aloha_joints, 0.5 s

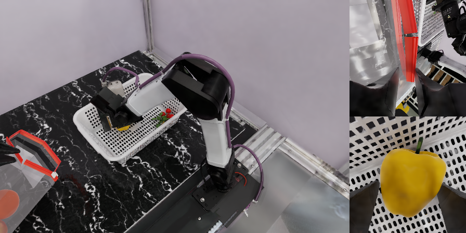R joints 24 104 58 -5 31 32, 409 -197 37, 70 -24 -67, -32 -95 1, 87. L joints -8 114 108 -71 46 -19, 363 124 206, 5 -74 -67, 6 -66 74, 25. Camera -126 2 698, 48 -42 -77, -66 -75 0
[-0.145, 1.985, 1.877, -1.240, 0.811, -0.325, 0.28, 0.425, 1.821, 1.006, -0.090, 0.534, 0.561, 0.98]

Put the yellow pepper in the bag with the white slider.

[-0.145, 1.985, 1.877, -1.240, 0.811, -0.325, 0.00, 0.411, 1.824, 1.033, -0.112, 0.515, 0.537, 0.61]
